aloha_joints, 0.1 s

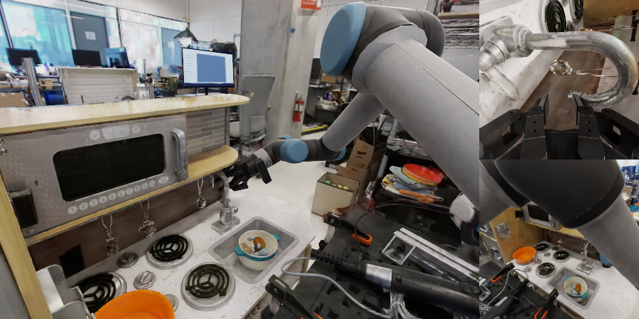R joints -216 -28 77 -123 -28 161, 766 -121 184, 40 79 -46, 21 41 89, 30. Camera 234 393 572, 61 -70 -37, -74 -67 5
[-3.767, -0.487, 1.351, -2.140, -0.495, 2.811, 0.35]

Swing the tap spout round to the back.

[-3.761, -0.485, 1.341, -2.115, -0.498, 2.793, 0.35]
